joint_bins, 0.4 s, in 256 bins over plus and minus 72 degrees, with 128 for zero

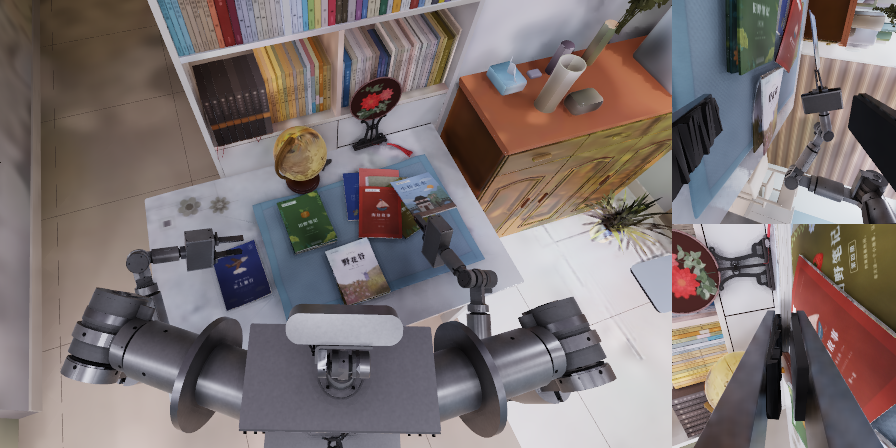R joints 92 -85 -75 -106 25 44 67, 531 -288 131, 87 35 -34, -36 -3 -93, 5. L joints 78 87 -116 -114 -63 97 -41, 400 329 159, 30 -91 -28, 20 -23 95, 68. Camera -146 24 1358, 47 -1 -88, 1 -100 2

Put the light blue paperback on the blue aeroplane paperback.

125 125 115 129 128 119 122 0 128 141 135 128 141 118 126 165
